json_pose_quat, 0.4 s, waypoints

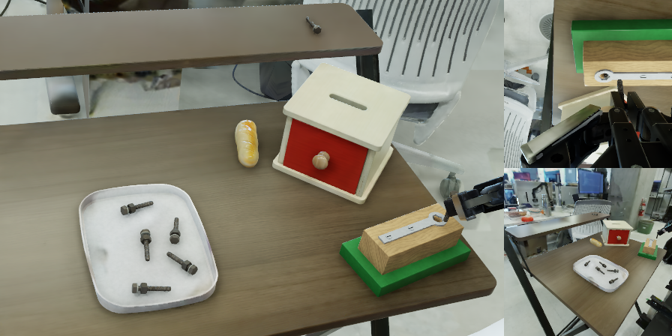R 516 -242 112, 56 22 -80, -36 93 0, 13. Camera -97 213 690, 74 -22 -63, -17 -98 15
{"arm": {"position": [0.516, -0.242, 0.112], "rotation": [0.312, -0.170, 0.933, 0.060], "gripper": 0.013}}

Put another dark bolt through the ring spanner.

{"arm": {"position": [0.538, -0.248, 0.107], "rotation": [0.332, -0.179, 0.924, 0.064], "gripper": 0.000}}
